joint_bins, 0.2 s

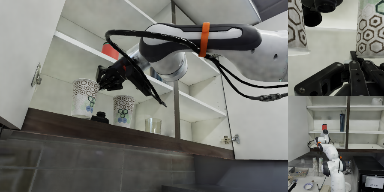R joints 19 14 6 -64 -1 143 3, 731 315 788, 82 37 -44, -38 92 6, 4. Camera 207 505 542, 72 -57 40, -63 -77 4

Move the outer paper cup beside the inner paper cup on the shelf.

128 128 128 128 128 128 128 0
